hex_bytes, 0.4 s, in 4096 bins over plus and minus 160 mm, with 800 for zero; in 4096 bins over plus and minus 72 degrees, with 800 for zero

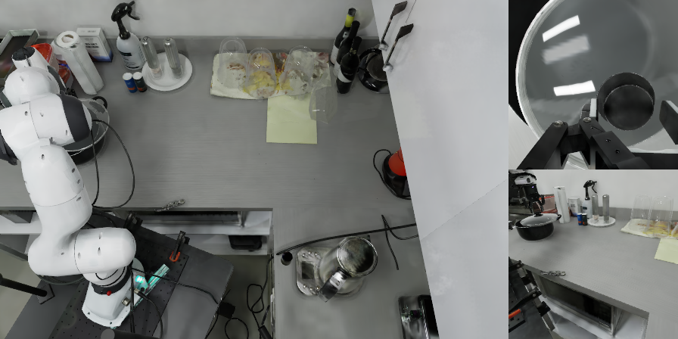R -690 1198 818, 0 100 0, 32 0 95, 60. Camera 1360, 0 89 45, 100 0 0

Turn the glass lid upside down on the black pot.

7EC81471685283082D503
